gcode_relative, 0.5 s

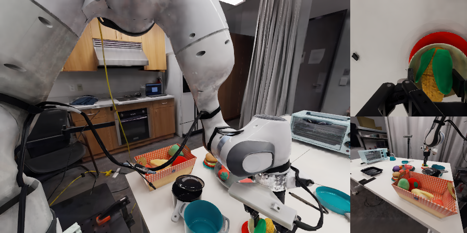R 505 -242 41, 3 -11 -99, 1 99 -10, 50. Camera 114 -322 486, 60 75 -28, 78 -63 -3

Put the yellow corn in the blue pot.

G91 G1 X-4.9 Y3.3 Z11.3 A0.1 B-0.1 C-0.1 S0.1
